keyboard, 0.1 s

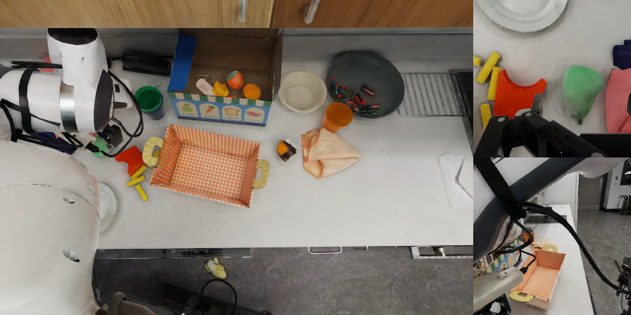R -369 672 271, -32 93 -15, -83 -20 53, 87. Camera 795, 0 95 30, 100 -1 0

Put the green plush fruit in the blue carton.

> x1
